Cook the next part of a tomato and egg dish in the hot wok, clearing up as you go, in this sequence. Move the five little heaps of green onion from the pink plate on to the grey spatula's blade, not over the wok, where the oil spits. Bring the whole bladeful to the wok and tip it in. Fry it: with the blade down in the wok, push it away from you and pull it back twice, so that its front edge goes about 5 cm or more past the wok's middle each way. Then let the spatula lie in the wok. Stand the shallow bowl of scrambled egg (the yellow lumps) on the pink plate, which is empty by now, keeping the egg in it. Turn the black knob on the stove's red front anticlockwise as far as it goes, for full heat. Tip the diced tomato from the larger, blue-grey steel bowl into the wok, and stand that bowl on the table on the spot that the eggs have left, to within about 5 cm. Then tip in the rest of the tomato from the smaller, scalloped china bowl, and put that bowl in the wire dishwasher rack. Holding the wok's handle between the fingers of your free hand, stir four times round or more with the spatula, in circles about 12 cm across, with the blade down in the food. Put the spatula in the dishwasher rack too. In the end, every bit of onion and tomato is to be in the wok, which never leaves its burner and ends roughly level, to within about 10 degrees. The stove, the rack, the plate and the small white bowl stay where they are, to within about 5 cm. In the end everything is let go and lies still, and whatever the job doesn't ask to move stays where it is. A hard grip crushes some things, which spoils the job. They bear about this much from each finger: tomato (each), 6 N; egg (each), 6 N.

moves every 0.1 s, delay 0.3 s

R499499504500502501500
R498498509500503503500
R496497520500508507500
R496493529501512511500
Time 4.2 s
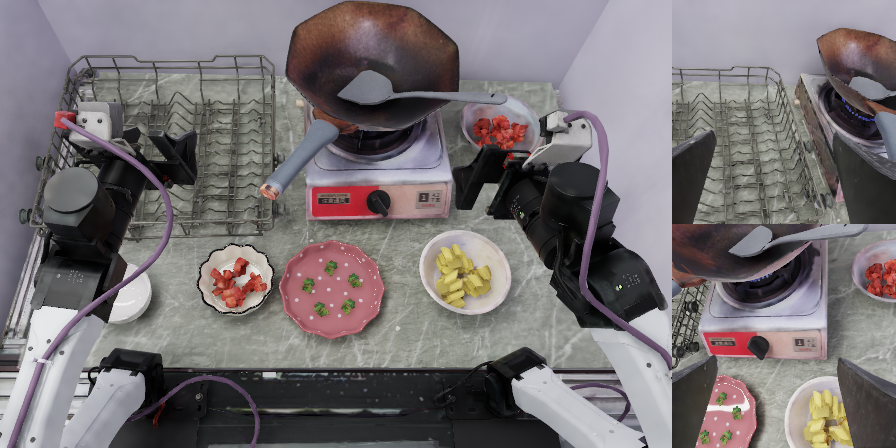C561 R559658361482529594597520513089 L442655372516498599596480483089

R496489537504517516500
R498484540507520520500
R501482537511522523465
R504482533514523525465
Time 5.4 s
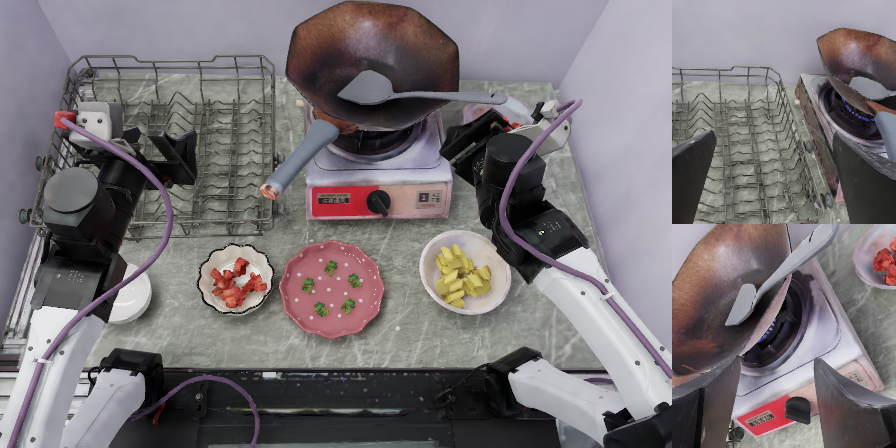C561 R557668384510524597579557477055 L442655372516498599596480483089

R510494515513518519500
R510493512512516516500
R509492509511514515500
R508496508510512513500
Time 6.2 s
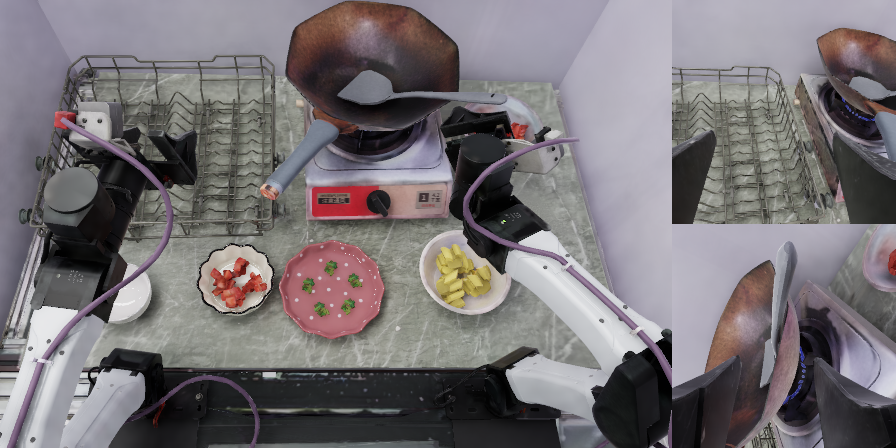C561 R560671394532515594549582470055 L442655372516498599596480483089

R506500505506508508500
R505500503505507506500
R504499500504505504500
R504497499503504502500
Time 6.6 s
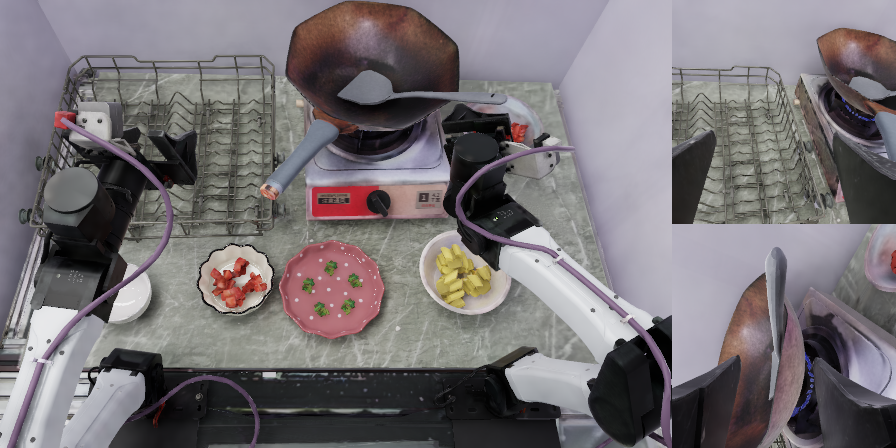C561 R561672396537514592541586470055 L442655372516498599596480483089

R503498499502503501500
R503499499502503501500
R503499499501503501500
R503499499
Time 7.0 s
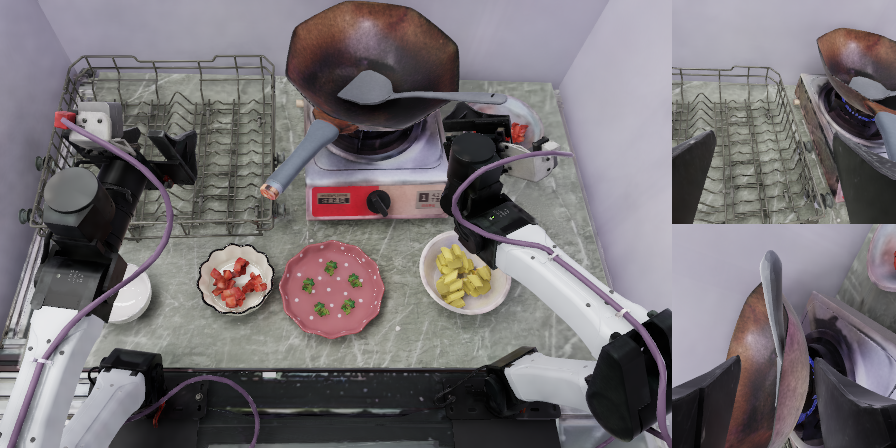C561 R561672396539513591537588471055 L442655372516498599596480483089

R502500499
hold
hold
hold
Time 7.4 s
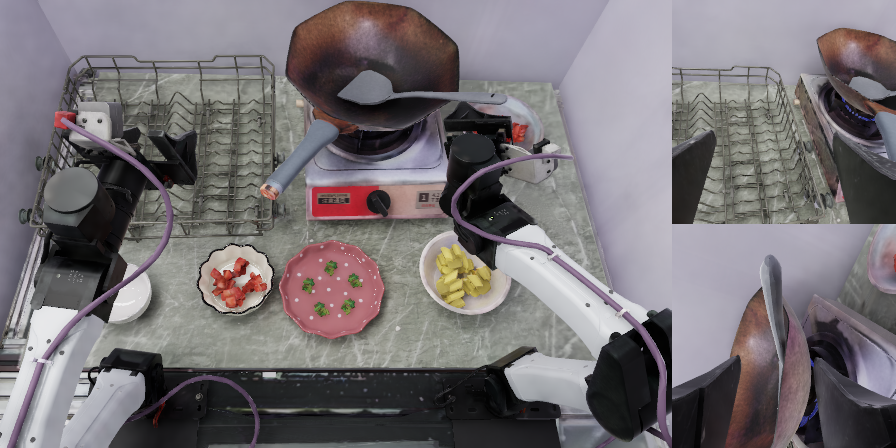C561 R562671396540513591536589472055 L442655372516498599596480483089

hold
R502501505
R504501509
R509501521
R513498532
R517494540501498501490
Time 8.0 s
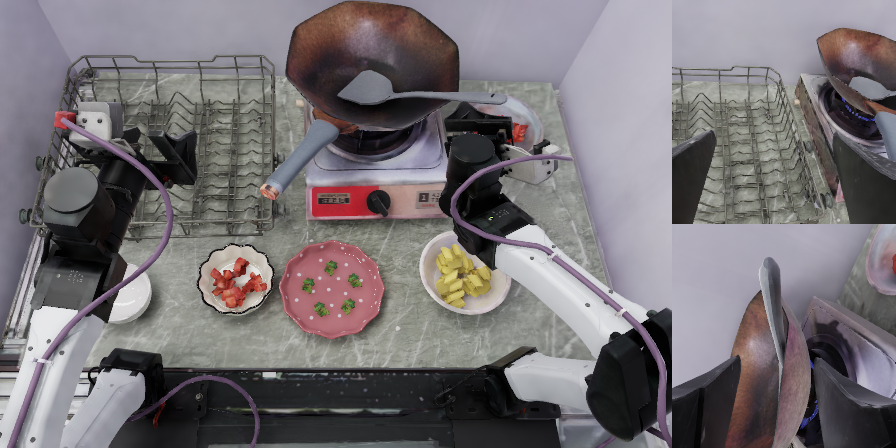C561 R562672396541513590536589471055 L442655372516498599596480483089

R515487544503496501490
R510484539504495501492
R508485534504495500500
R505487525503495499500
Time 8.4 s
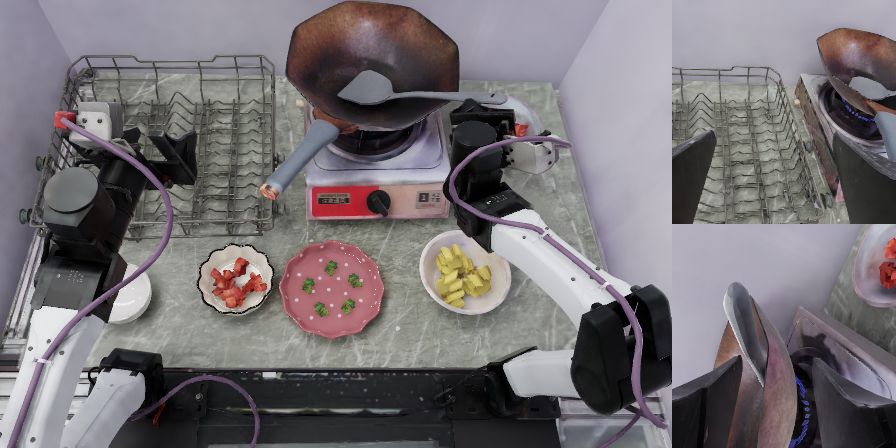C561 R567677404544516588535588467049 L442655372516498599596480483089

R502485519503496499500
R501482512504496499500
R500482509504497500500
R501483506504497500460
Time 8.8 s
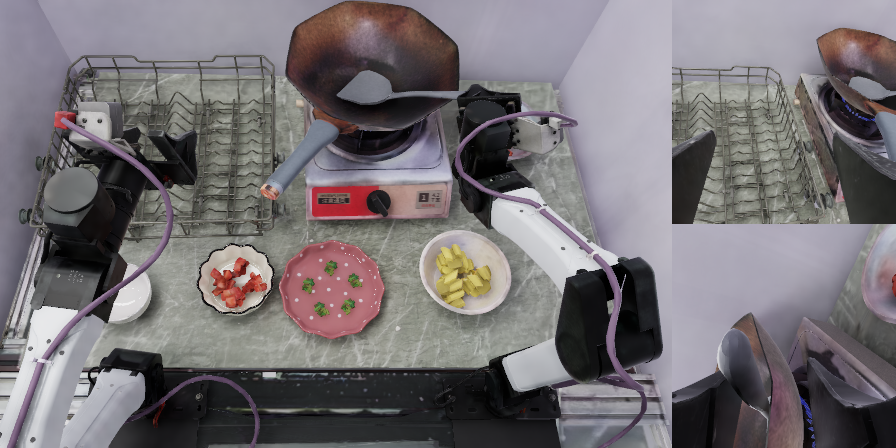C561 R570678413543517589535588467045 L442655372516498599596480483089

R501484506504498499460
R502485505503498499469
R504494503500499498488
R504494503500500499488
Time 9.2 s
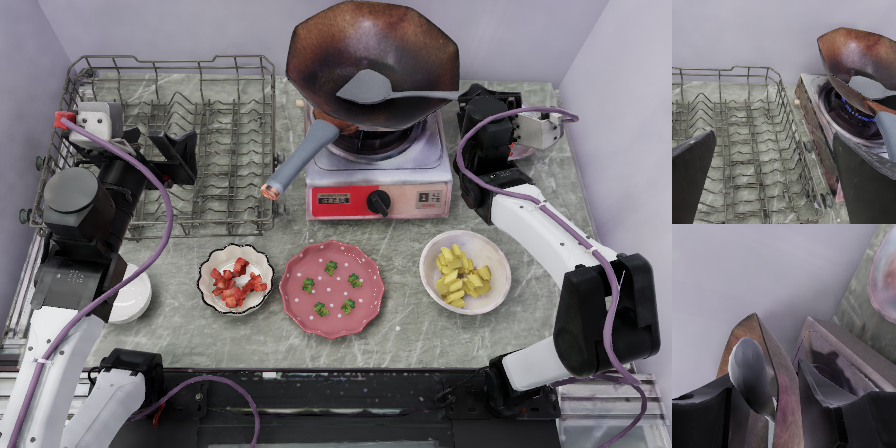C561 R570676415541515590534589469022 L442655372516498599596480483089

R504494502500500499488
R504490501
R503486500
R504476498503501502490
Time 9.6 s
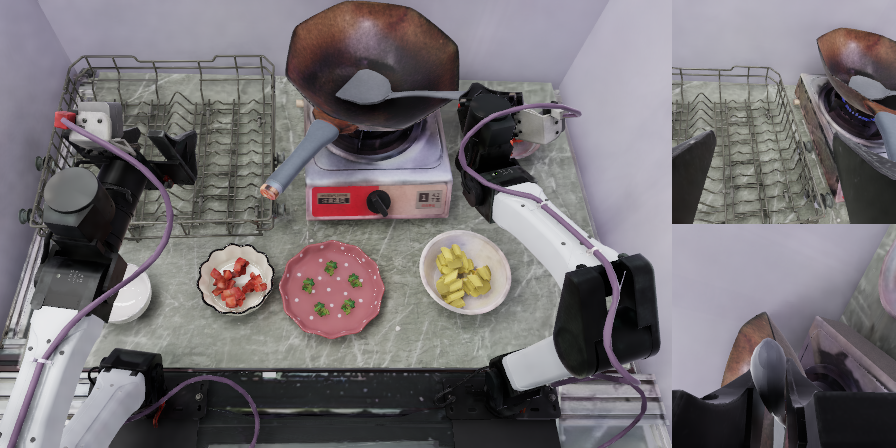C561 R570675416539515591536588470013 L442655372516498599596480483089

R504467496504500504490
R508460492508497507490
R510454487512494511490
R511451480516491515490
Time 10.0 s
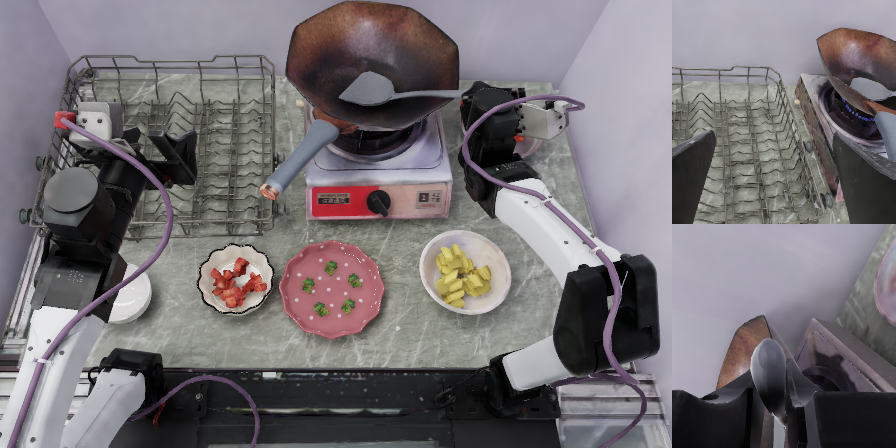C561 R571674416539517590538587467013 L442655372516498599596480483089

R511450477519489518490
R508456473520487519490 L503502496499501501500
R505466472518485519490 L507504491497502501500
R501473468515484517490 L515510481494505503460
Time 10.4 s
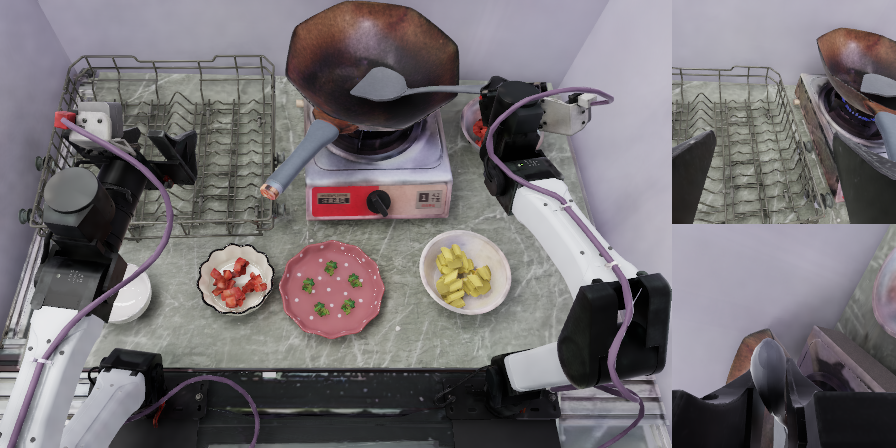C561 R578667414537517591535589469013 L442655372516498599596480483089

R497473464514484515490 L522516473491507505460
R492474469513486512490 L518513474492506505463
R491477468511487510490 L517516474492505506489
R491482468509488509490 L516519475492504507493
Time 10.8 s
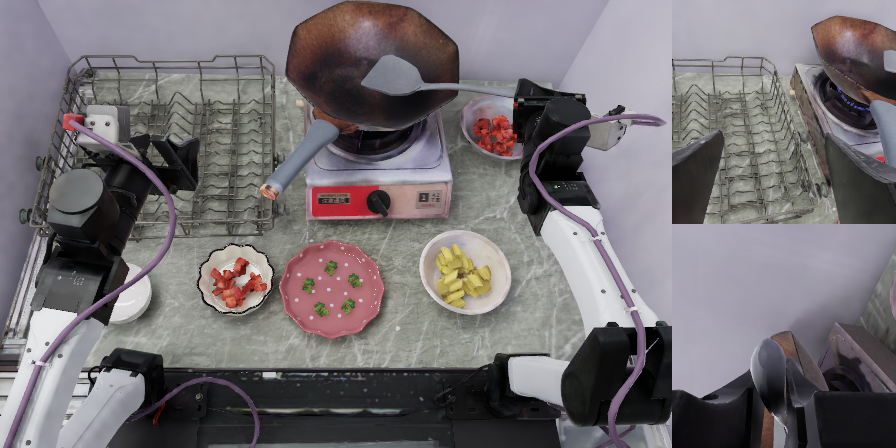C561 R585662406529513595526594479013 L446657369521502598596479480064

R495488464507488508490 L520522472491505508500
R493489472506490507490 L513516479493503507500
R493488472507490507490 L510519482493501508500
R492490472506489506490 L511522483493500508500
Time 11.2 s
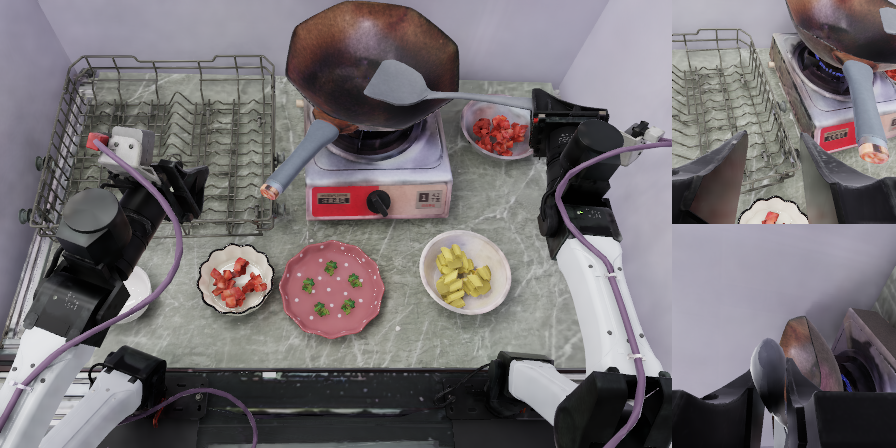C561 R587658396521509597522597486013 L454662360530510595594481472040

R494494466505488507490 L519525478492503508500
R493493472505490506490 L513519484494501506500
R490495474505488506490 L510523488493499506500
R489502476504486506490 L513526490493498506500
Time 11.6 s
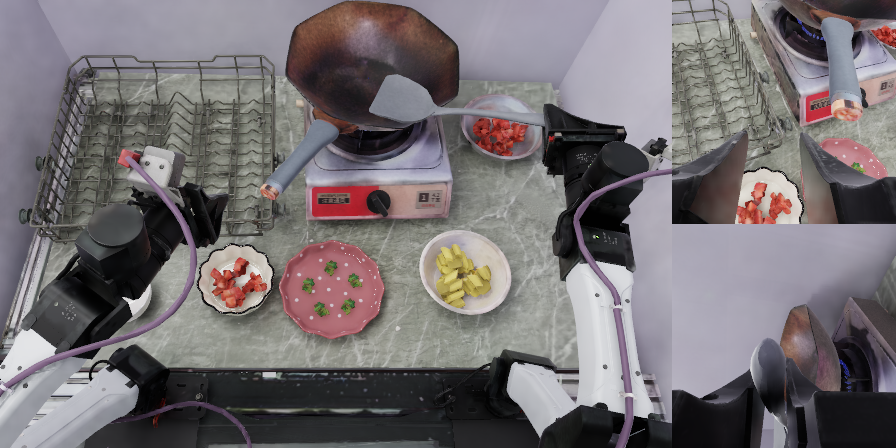C561 R590657388516509598521597488013 L462668353537519591593485465040

R493509474503485506490 L522531486492500507500
R491506479503488505490 L517526489493500506500
R487508481504486504490 L516525493493498506500
R484512482504483504490 L517523494494497506500
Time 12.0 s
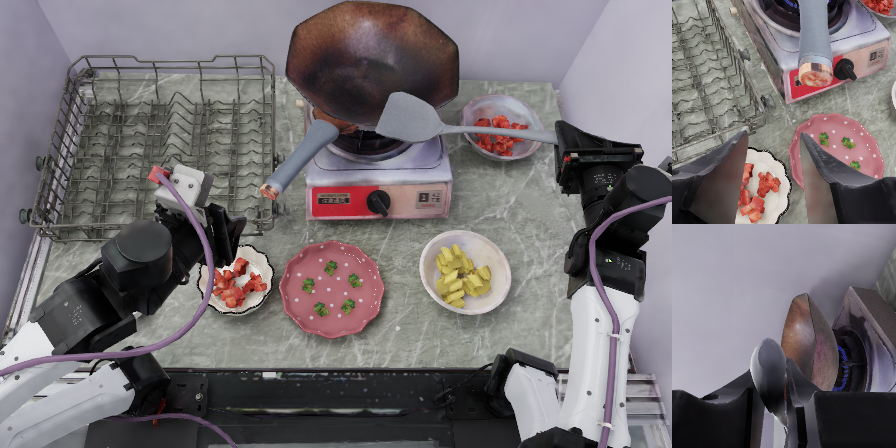C561 R592657380511507599520598490013 L469674347542526587591488460040

R488519480504482504490 L525527492493499507500
R490511485505486503490 L519522493494499506500
R486509489506484501490 L518521497494498505500
R483509492507482499490 L520519498495498504500
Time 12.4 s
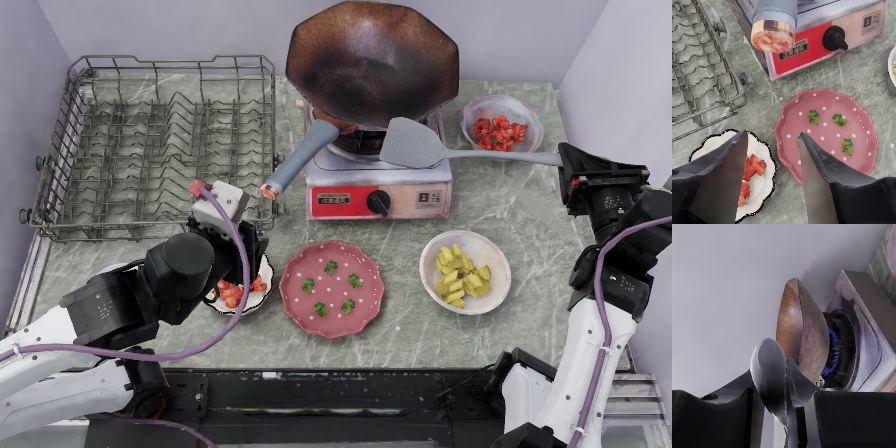C561 R594663374504509599517598490013 L477682344543536583590491457040

R485516493507481499490 L529520496494500505500
R490513495505486499490 L524512497496500503500
R488515501505485499490 L527510501496499502500
R486516505506485498490 L530503504496499499500
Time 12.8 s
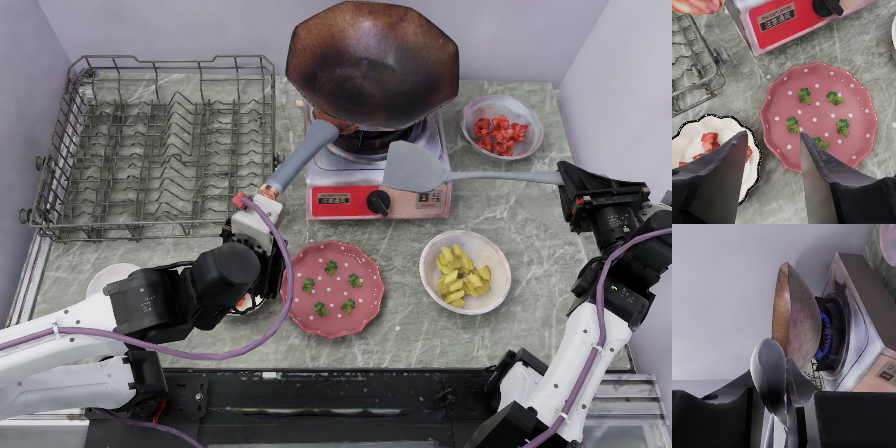C561 R595669370495509599515598492013 L484691341541546578589496455040

R488523509505484499490 L539504506495500500500
R489519506504488500490 L532501505497500499500
R488516507505488499490 L533505505495501499500
R486514509507487497490 L535506506494502499500
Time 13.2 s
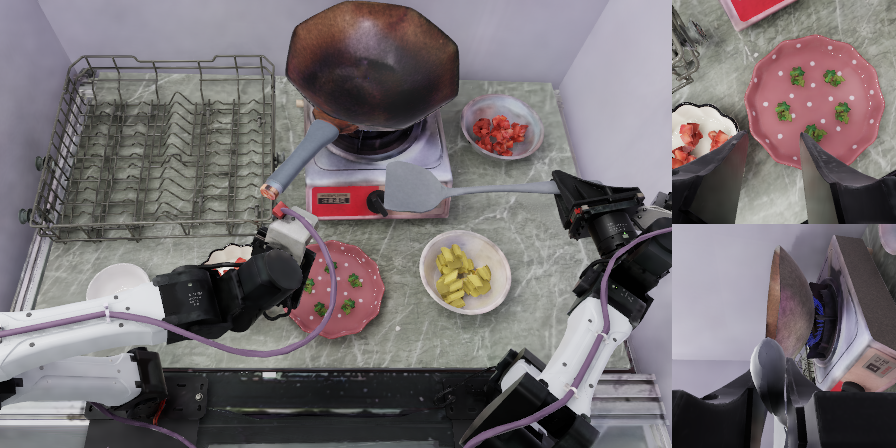C561 R595676371485508599516599494013 L492701341537557574589502454040

R486522513506485498490 L543510509492503500500
R486519509504487499490 L534506507494502499500
R485517507505487499490 L530509510493502499500
R485514507506487497490 L530509514493502499500
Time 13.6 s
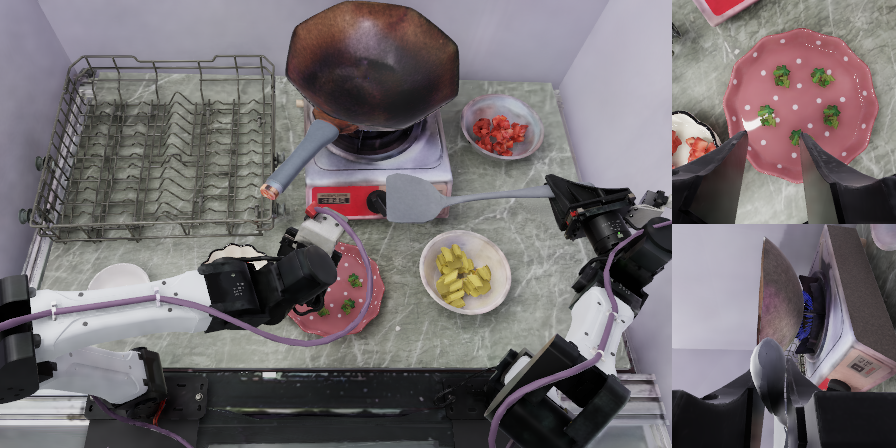C561 R596684375478508597516599496013 L500707342534564569588505452040

R485521510506485498490 L535514519492502500500
R484518507504487499490 L529511514494503500500
R484515506505487499490 L524511512494504500500
R484509505506488498490 L521505512495504499500
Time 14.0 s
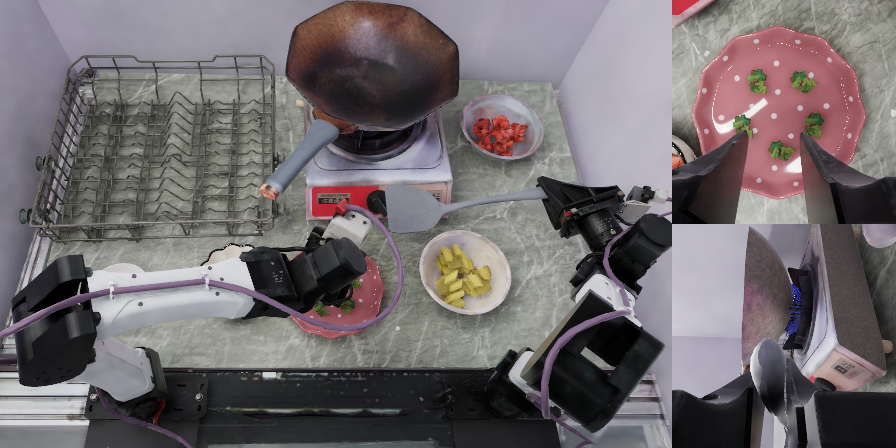C561 R596692379471507595516599497013 L508714344532571563587504450040

R484511506505487498490 L523504515495504499500
R486511506504488499490 L520506514496504500500
R487502505505490498490 L516503510497504500500
R488498505506491498490 L513499508498504499500
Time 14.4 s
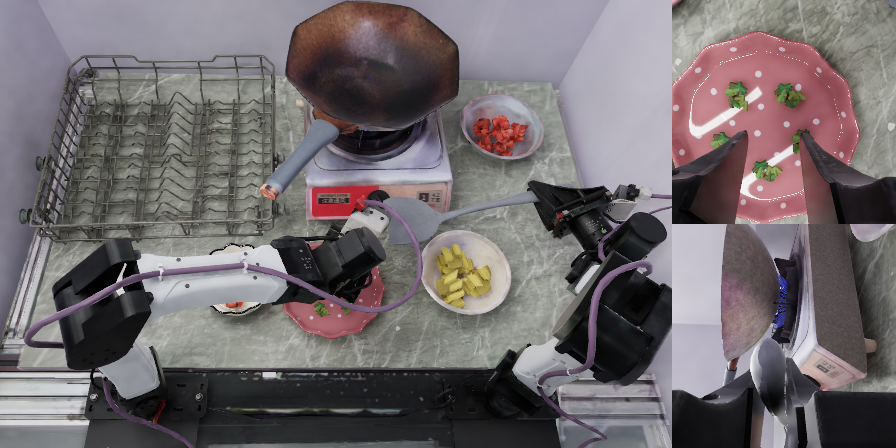C561 R596700383464507593515599498013 L514721347531577556586503449040

R487497503505491498490 L511495508499503498500
R487499503504491499490 L510494508500503498500
R488500503503491500490 L510495509
R488501503503492500490 L510496509500502499500
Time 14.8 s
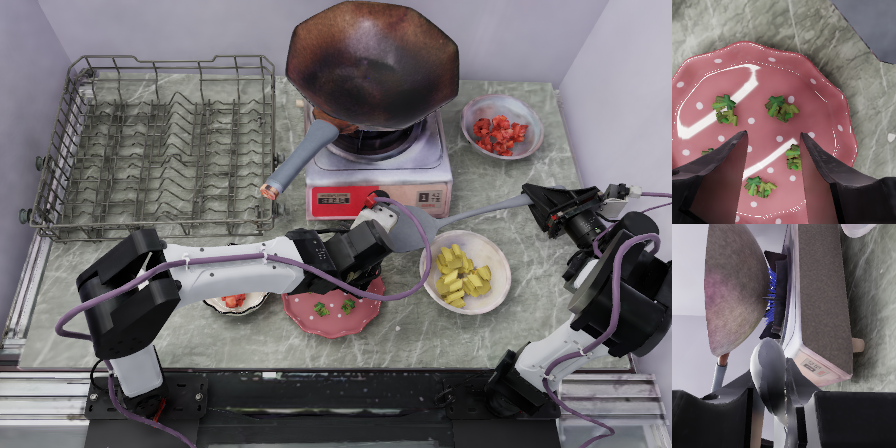C561 R595705385459507591516599500013 L516725349531580551585502447040

R488501503502492501490 L511496509
R487499501502492501490 L510494509
R488496499502493501490 L508493507
R488494498502494500490 L507492507501502498500
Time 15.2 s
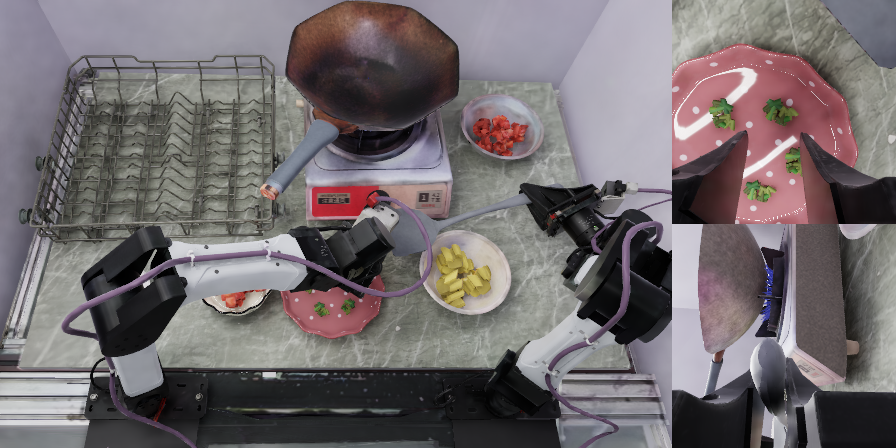C561 R595707386456506590517599502013 L517726350531581550584501446040

R488494498502494501490 L507491507501502498500
R488495498502495501490 L507491507502502498500
R488495498501495501490 L507491507502501498500
R490496498501495502490 L506492506
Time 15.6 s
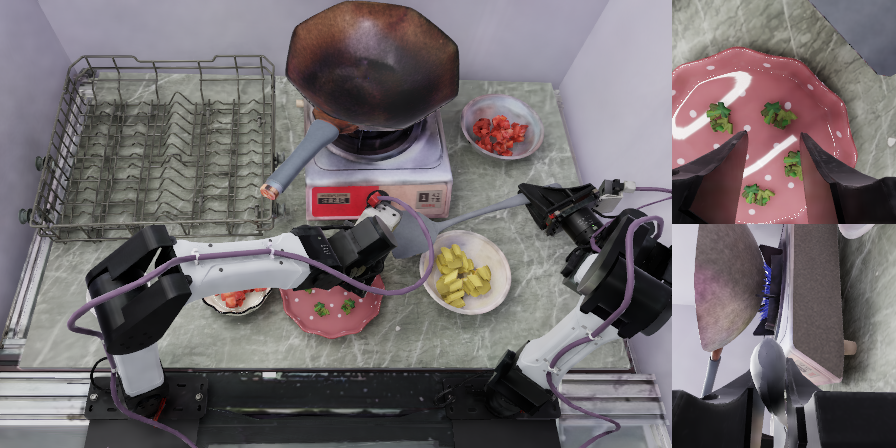C561 R595708387455506589517598502013 L518727350531582549584501445040

R493497498499497503490 L504495504
R497498499 L501499502
hold
hold
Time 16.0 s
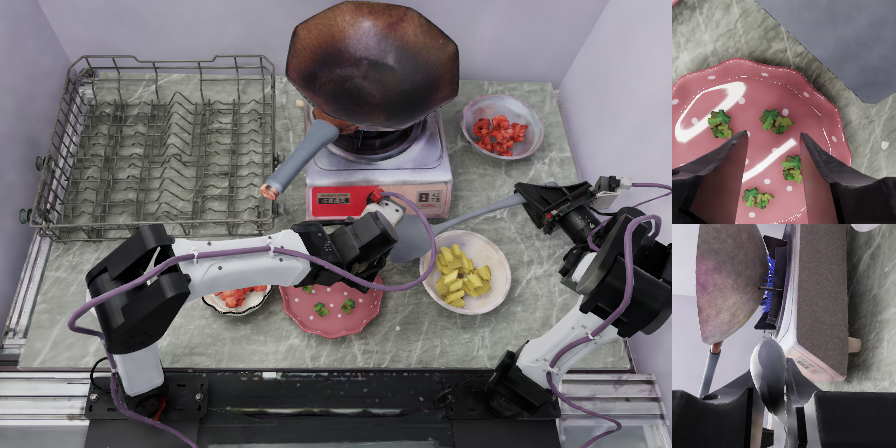C561 R593707387451504587518598505013 L519725352533580550583500445040

hold
hold
hold
hold
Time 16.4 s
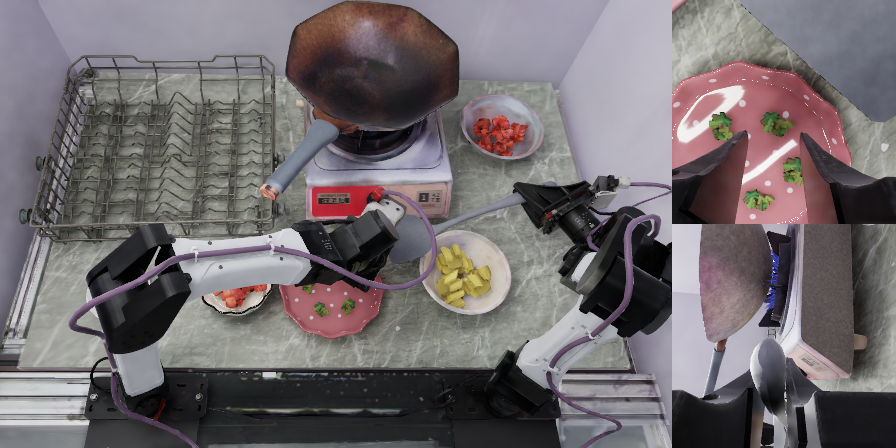C561 R592706386450504587516599505013 L519725352533580550583501444040

R500502500 L500504500
R500503499 L500509501
R499506499 L500517502
R499508498 L499523501
R498510498 L496526500
R498510497 L494522498
R498510497 L494518498
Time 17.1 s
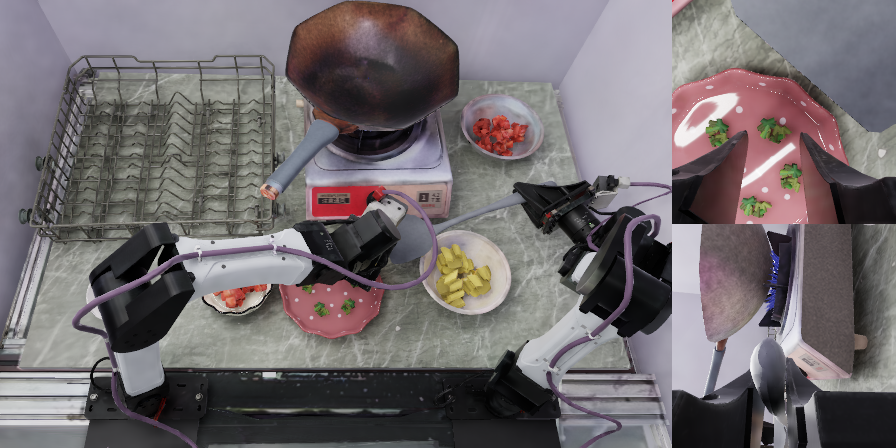C561 R592706387450504587516599505013 L521726353534579551583500445040

R498509496 L495515498
R498510496 L495517498
R498510496 L494519497
R498510496 L493520497499500503500
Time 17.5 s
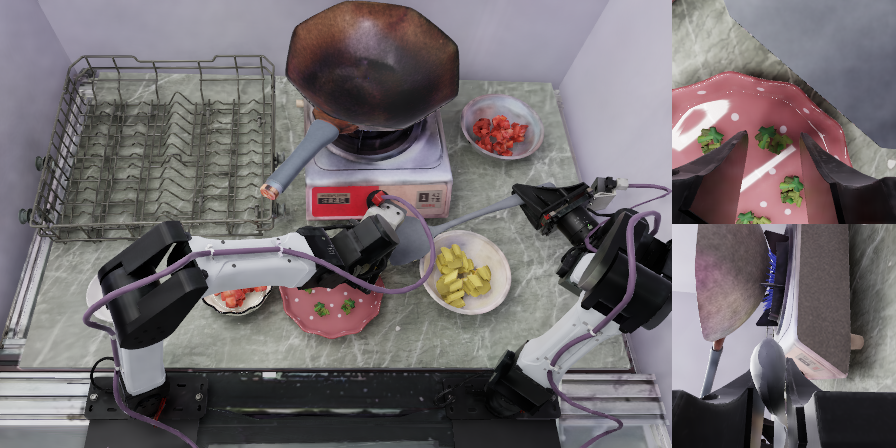C561 R592708386450503587516599505013 L521730353534579551583500445040

R498509497 L493518497499500503500
R498509496 L493516497
R498508497 L493513496
R498507497 L492511496
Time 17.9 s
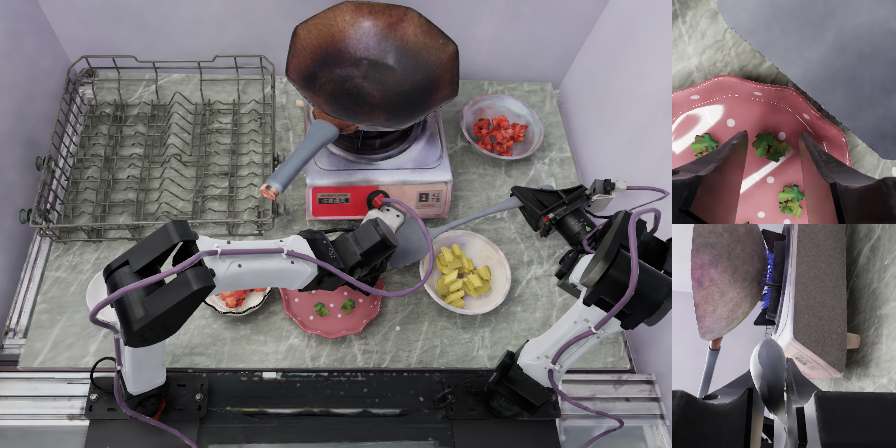C561 R592709386450503587516599505013 L521733354534579551583500445040

R499506497 L492510496
R498506497 L492510496
R498506497 L491510496499500503500
R499505498 L491510496499500503500
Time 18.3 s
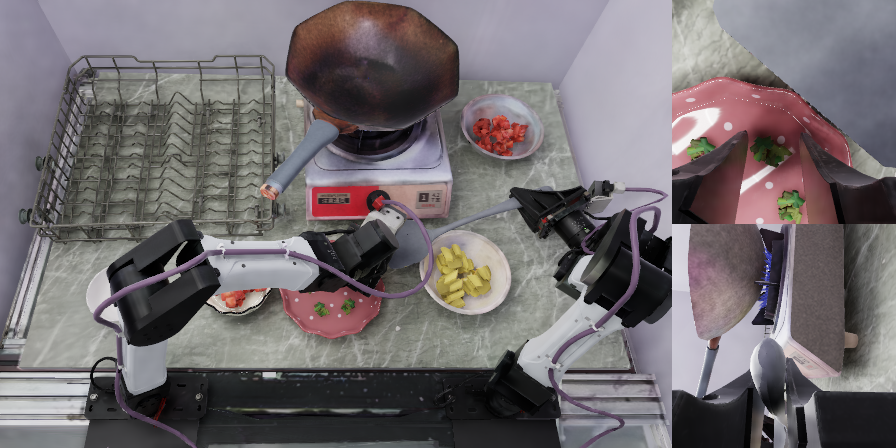C561 R592710386450503587517598506013 L522734354534579551583499445040

R500503499 L492509496499500503500
L495504498
L498501499
hold
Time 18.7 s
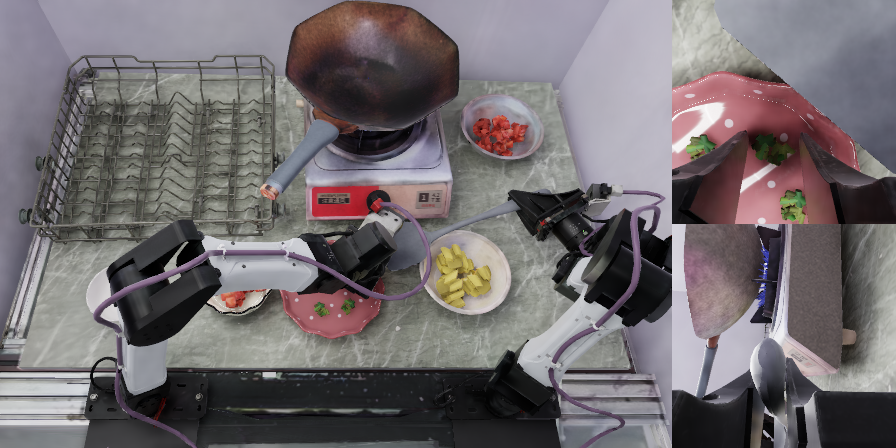C561 R591711385450504587516599505013 L520736353533580550583500445040

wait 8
L499501500500500500467
L499501500500500500467
L498501500500500501478
L498501500500500501484
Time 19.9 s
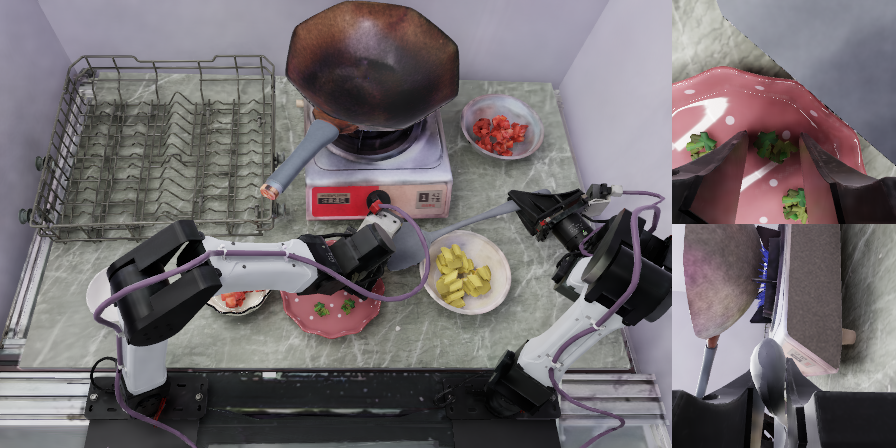C561 R591711385450504587516599505013 L520737353533580550583500445035

L497495500500500501484
L497490500500500501484
L497473499
L497457499
L501438501
L509422506502500497490
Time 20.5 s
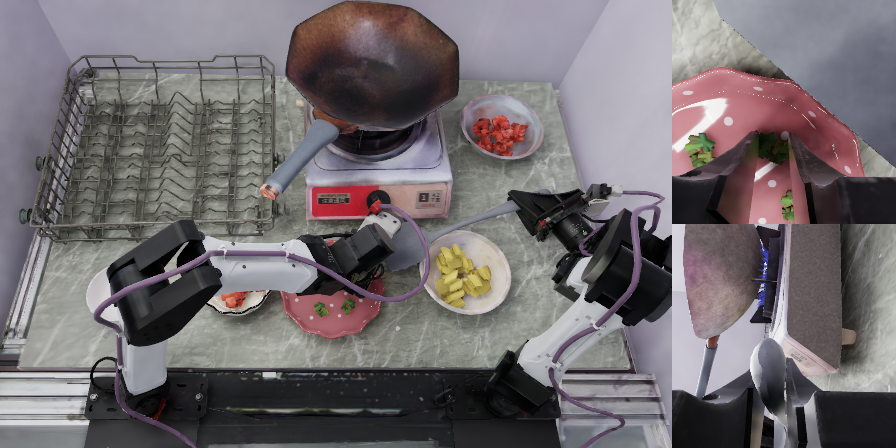C561 R591711385450504587516599505013 L520737353533580550583500444024

L522425513502500496490
L527438517502500497490
L532462520
L533486522
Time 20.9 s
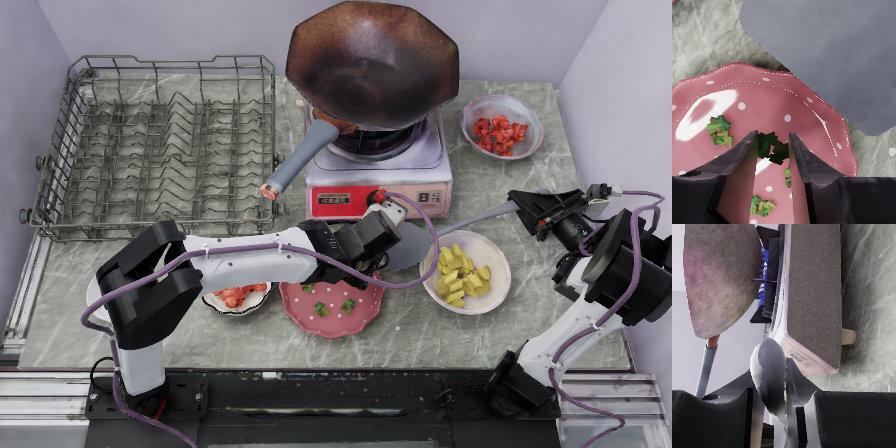C561 R591711385450504587516599505013 L520725353531581549583502444024

L530502521498500504490
L526505519498499503490
L522499517
L520494516
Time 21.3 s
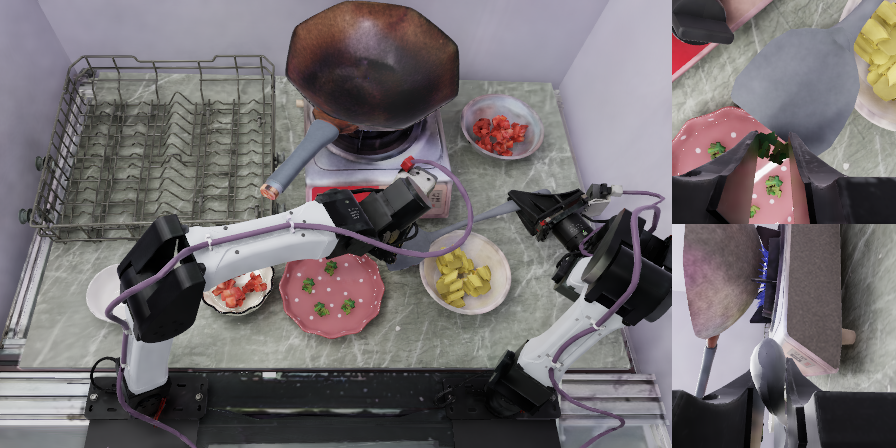C561 R591711385450504587516599505013 L531713359534579551583501444024

L518492514501499497490
L516493513501499497490
L513494511501499497490
L511495509501500497490
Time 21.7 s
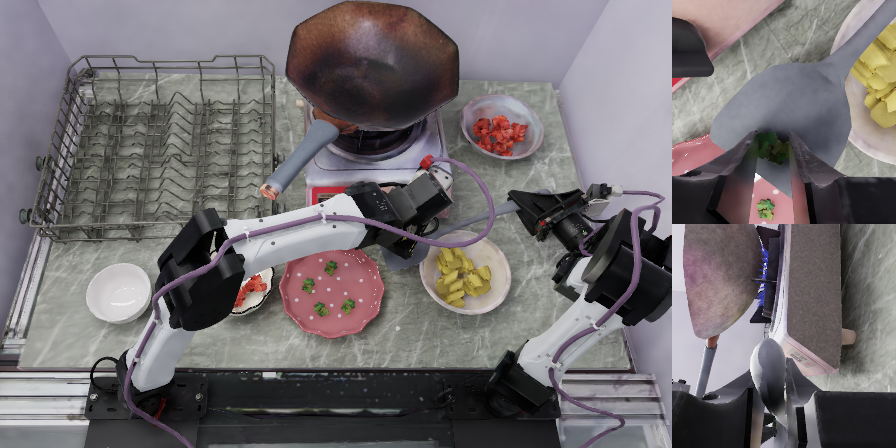C561 R591711385450504587516599505013 L538717363531581549583503444024

L510495509501500497490
L511495510501499496490
L513496511501499496490
L513495511501499496490
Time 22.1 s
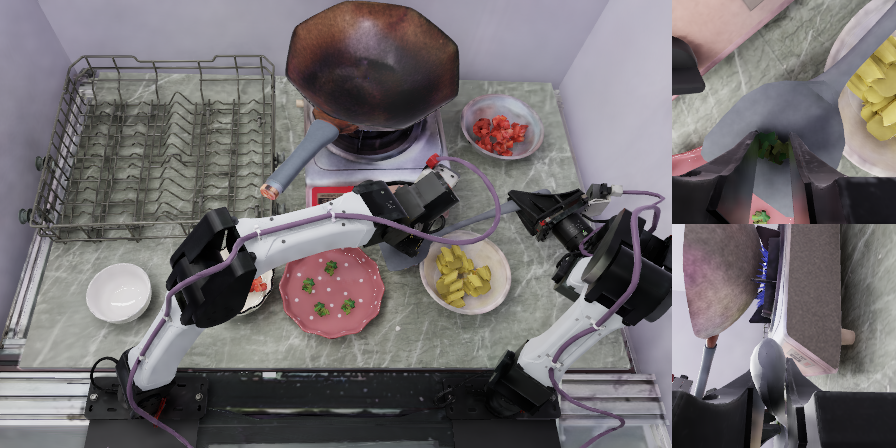C561 R591711385450504587516599505013 L540719364530582549583503444024

L512494509501499496490
L510493507501499496490
L508492506501499496490
L508492506501500496490
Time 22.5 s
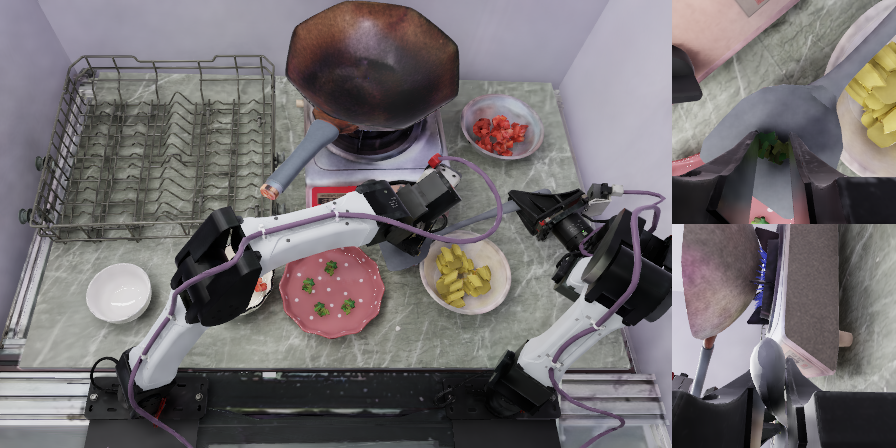C561 R591712386451504587518598505013 L541720366530582549583503444024

L508493506501499496490
L508493506501500497490
L506495505
L504497503
hold
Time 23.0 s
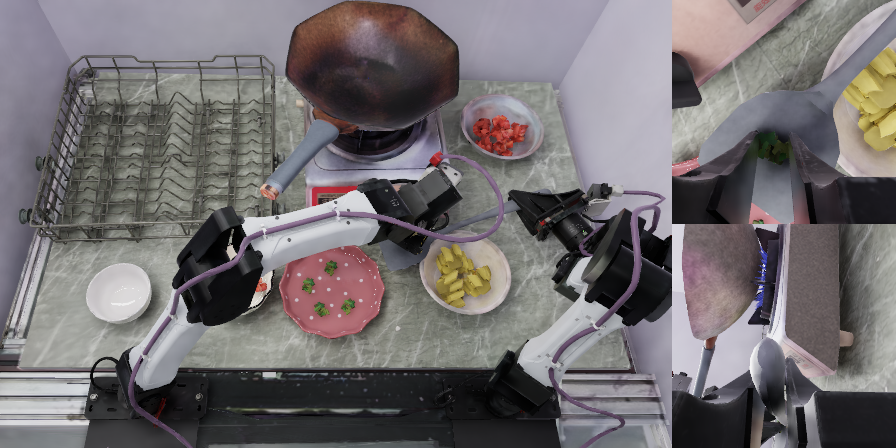C561 R591711386451504587517598505013 L542719366531581550583503444024

hold
hold
L501500499499500499514
L501500499499500499514
L500500499499500499513
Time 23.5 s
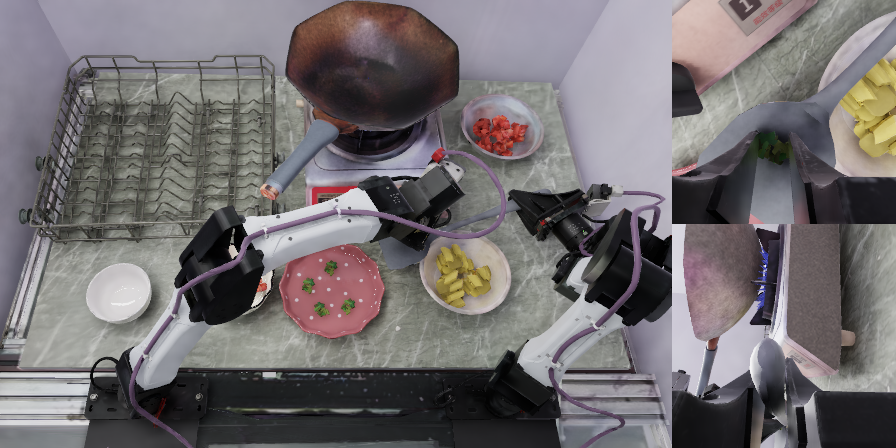C561 R591711386451504587516599504013 L543718368532580550583502444024

hold
L499496500
L498492500
L493484499
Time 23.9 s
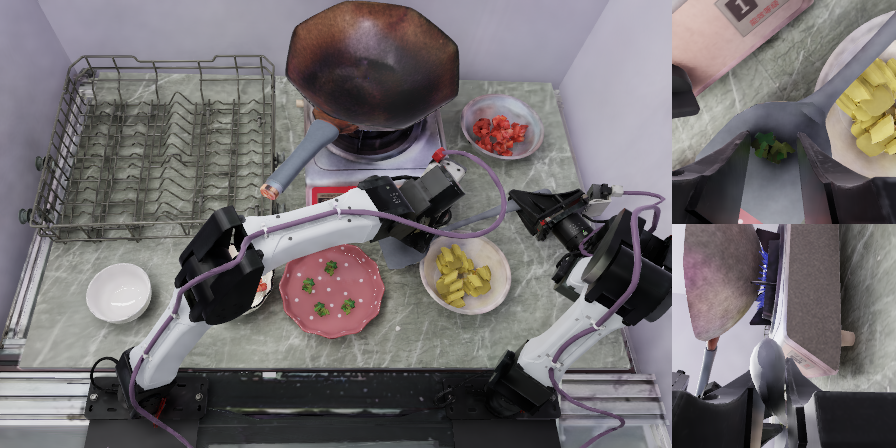C561 R591711386451504587516599504013 L544718367533580550583501444037

L487478496
L473479491500500501507
L461476487500500501507
L461476487500500500505
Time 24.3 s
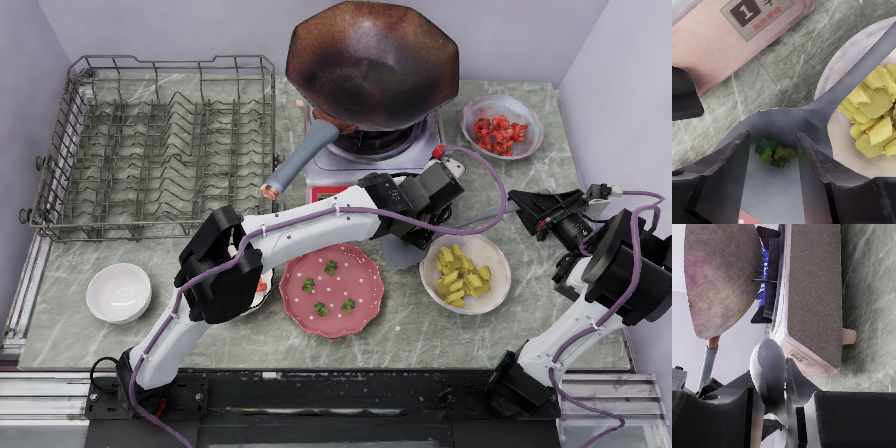C561 R591711385450504587515599504013 L544717368533580550583500444037

L460476488
L460484488
L455494485
L455497486
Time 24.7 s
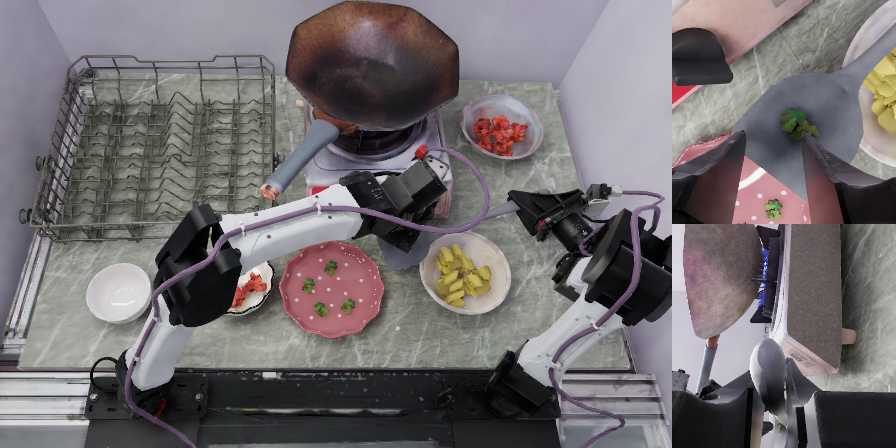C561 R591711385450504587516599505013 L534714366531581549584501445043

L459497488503502497500
L466497490503502496500
L472507491503502496500
L478516492503503496500
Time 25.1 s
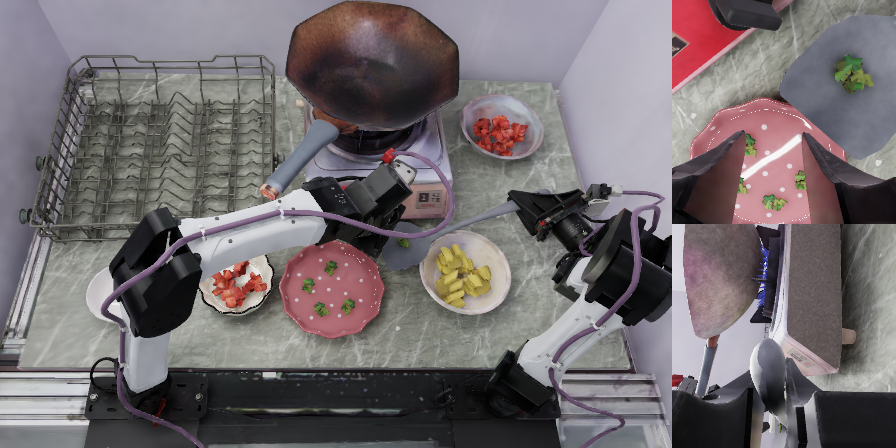C561 R591711385450504587516599504013 L520715362529583548584502446043

L483519493503503497500
L489522495502503497500
L496518498503502496500
L499517499504502496500
